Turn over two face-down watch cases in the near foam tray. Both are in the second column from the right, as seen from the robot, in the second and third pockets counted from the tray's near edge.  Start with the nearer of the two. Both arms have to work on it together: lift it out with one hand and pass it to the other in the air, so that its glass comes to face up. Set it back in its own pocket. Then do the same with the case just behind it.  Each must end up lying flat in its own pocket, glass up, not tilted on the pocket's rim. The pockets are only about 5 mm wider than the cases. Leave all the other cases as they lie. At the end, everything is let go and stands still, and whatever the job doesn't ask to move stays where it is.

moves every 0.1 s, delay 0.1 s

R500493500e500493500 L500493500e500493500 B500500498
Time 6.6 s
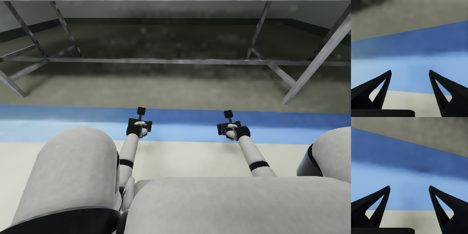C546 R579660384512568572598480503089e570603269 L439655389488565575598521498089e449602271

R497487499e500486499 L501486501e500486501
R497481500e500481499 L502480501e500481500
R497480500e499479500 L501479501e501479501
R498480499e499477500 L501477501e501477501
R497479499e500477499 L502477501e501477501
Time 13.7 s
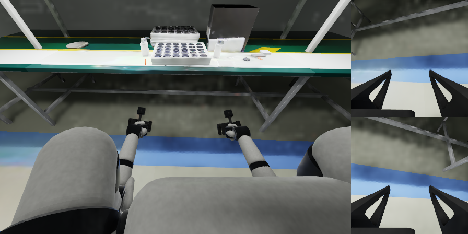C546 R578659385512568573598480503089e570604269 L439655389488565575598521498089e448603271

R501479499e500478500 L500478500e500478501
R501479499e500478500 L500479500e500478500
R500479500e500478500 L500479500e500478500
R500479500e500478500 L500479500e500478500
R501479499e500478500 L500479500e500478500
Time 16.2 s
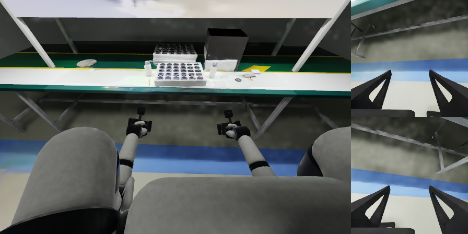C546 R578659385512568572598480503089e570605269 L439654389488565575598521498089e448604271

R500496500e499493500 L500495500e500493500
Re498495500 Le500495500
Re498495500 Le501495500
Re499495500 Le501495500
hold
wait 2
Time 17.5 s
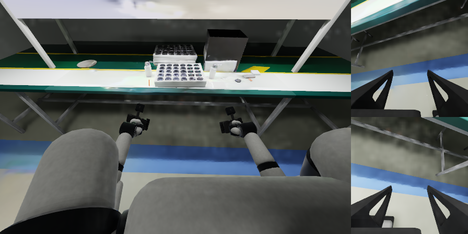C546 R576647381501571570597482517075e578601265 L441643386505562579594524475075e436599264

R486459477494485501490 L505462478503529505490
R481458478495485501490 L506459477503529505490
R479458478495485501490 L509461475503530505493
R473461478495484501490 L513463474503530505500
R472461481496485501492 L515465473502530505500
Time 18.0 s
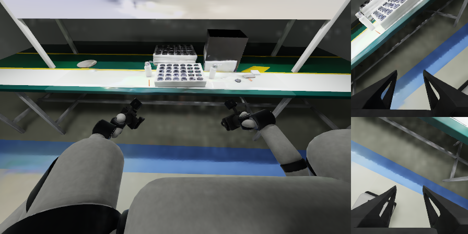C546 R564628368481578559589488544055e591594262 L446622375540558571568533434061e417587254

R467461483496486501500 L519465472502530505500
R463464482496486501500 L520465472503530505500
R459467482496486501500 L523466471503530505500
R458470482496487501500e508479521 L524467471503529505500
R457470483497487502500e504480523 L527466470503530505500
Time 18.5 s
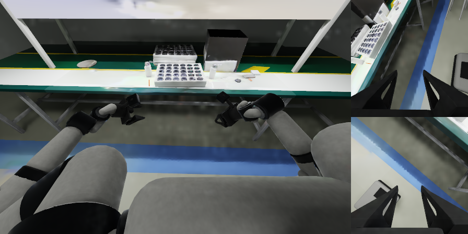C546 R544613358466582545576496565052e596586268 L457603362567559545523542412061e408575251

R460469486499488500500 L528466469503530505500
R462474488498490501500 L525469472503527504500
R462477489498491502500 L523469477504524504500
R472482494500494501500 L518477483503517504500
R479486496501496501500 L515483486502513503500
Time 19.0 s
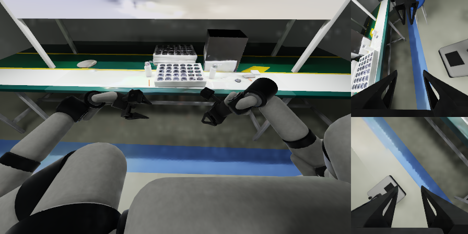C546 R526603350458584535563500578052e595581278 L469588349577562517481547413061e405569254

R491492499 L508493491500507501500
R498496501 L502498496500503501500
R500498502 L500500498e498494501
R500498502 L500501498
R500498502
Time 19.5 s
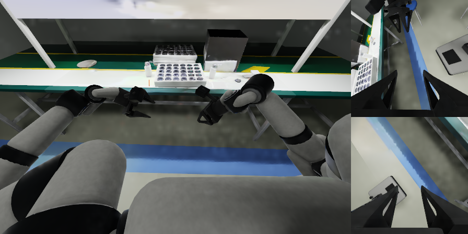C546 R524601350457584534562500578052e594581280 L471587347576563512475546415061e404566255

R500498501
R500498501
R500498501
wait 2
B505500500
B510501499
B515501498
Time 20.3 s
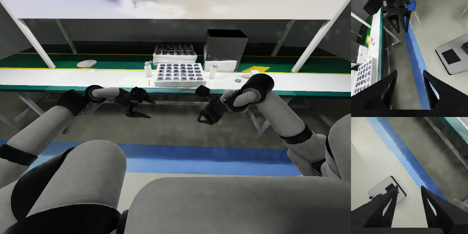C546 R524601350457583535562500578052e594580281 L472587347577563512475546415061e404566256

B518502498
B519502498
B519502498
B519502498
B519503498
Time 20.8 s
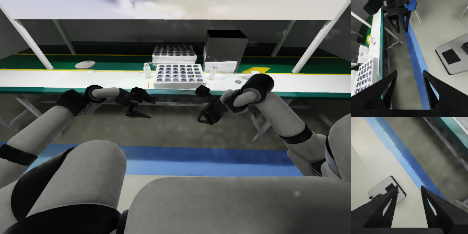C546 R524601350457584535562500578052e594580280 L472587347577563512475546415061e404566256

B519503498
B519503498
B520503498
B520502498
B520502498
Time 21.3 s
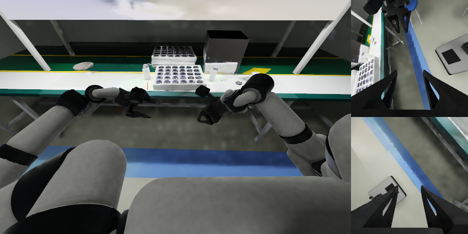C546 R524601350457584535562500578052e594580280 L472587347577563512475546415061e404566256

B519502498
B519503498
B519503498
B519503498
B520503498
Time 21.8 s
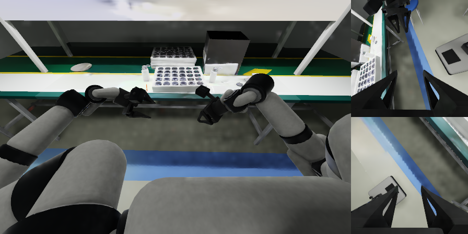C546 R524601350457584535562500578052e594580280 L472587347577563512475546415061e404566256

B520503498
B520503498
B519503498
B519502498
B519502498
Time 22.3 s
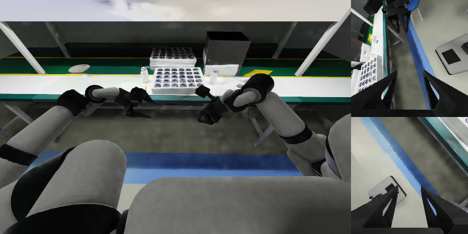C546 R524601350457584535562500578052e594580280 L472587347577563512475546415061e404566256

B519502498
B519503498
B519503498
B519503498
B520503498
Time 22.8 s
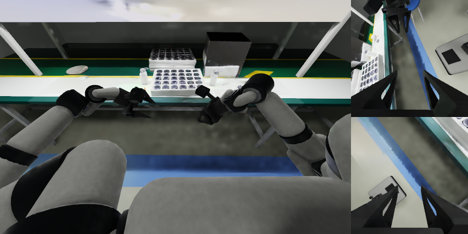C546 R524601350457584535562500578052e594580281 L472587347577563512475546415061e404566256

B520502498
B520502498
B519502498
B519503498
B519503498
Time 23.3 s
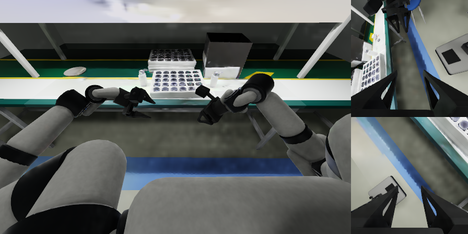C546 R524601350457584535562500578052e594580280 L472587347577563512475546415061e404566256

B519503498
B519503498
B520503498
B520503499
B520502499
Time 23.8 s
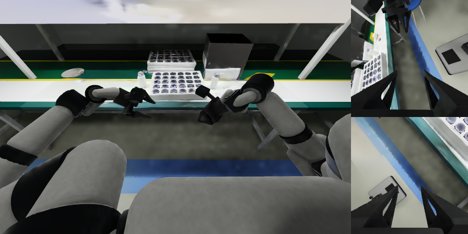C546 R524601350457584535562500578052e594580280 L472587347577563512475546415061e404566256

B519502498
B519502498
B519503498
B519503498
B519503498
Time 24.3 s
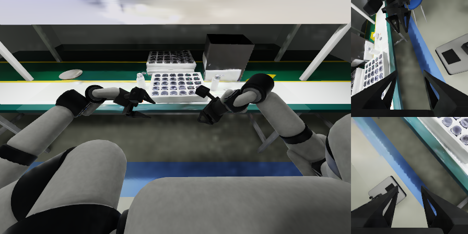C546 R524601350457584535562500578052e594580280 L472587347577563512475546415061e404566256

B519503498
B519503498
B520502498
B520502498
B520502498
